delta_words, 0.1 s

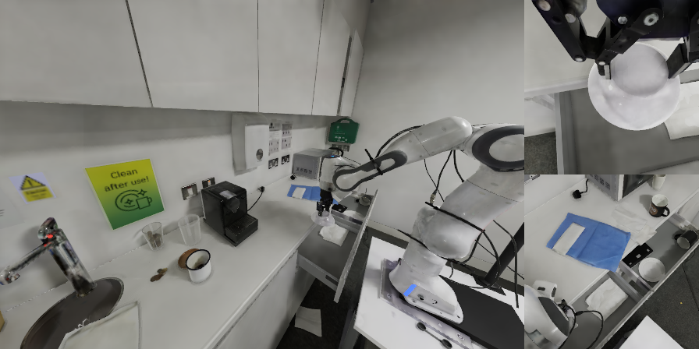R 360 515 726, 2 100 2, 79 -2 61, 68. Camera 605, 0 35 94, 100 0 0

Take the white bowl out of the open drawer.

R left 79 near 53 tipnear 1 ccw 2 tipleft 1 close 40
